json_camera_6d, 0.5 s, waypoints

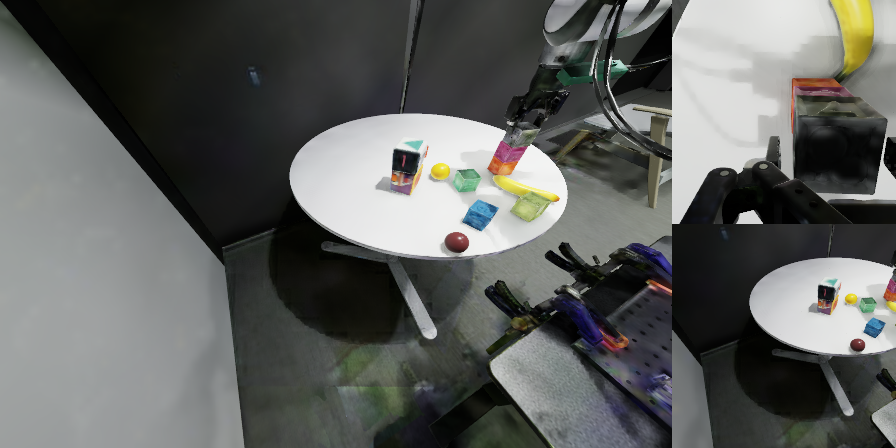R 570 -286 646, 9 69 72, -99 14 -1, 77. Camera 455, -8 -70 -71
{"arm": {"position": [0.570, -0.286, 0.646], "rotation": [0.105, 0.708, -0.699, -0.991, 0.137, -0.011], "gripper": 0.077}}

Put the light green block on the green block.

{"arm": {"position": [0.570, -0.289, 0.644], "rotation": [0.105, 0.708, -0.699, -0.991, 0.137, -0.011], "gripper": 0.076}}
